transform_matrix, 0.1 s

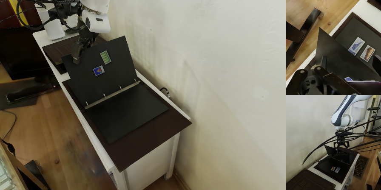R 452 21 187, -27 34 -90, 86 51 -6, 80. Camera 182 -589 570, 50 52 -69, 70 -72 -3
matrix: -0.437 0.859 -0.268 0.452 0.790 0.509 0.341 0.021 0.429 -0.062 -0.901 0.187; gripper: 0.080

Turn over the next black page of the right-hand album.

matrix: -0.595 0.774 -0.214 0.452 0.688 0.629 0.361 -0.013 0.415 0.068 -0.907 0.194
